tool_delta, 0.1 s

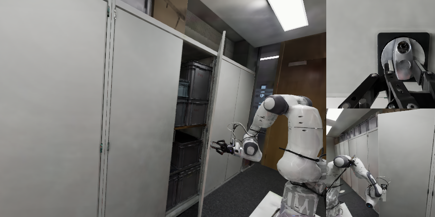R 480 382 1081, -86 -1 51, -1 100 0, 34. Camera 835, 1 9 100, 100 -9 0

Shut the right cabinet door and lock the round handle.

R501504551498505499478
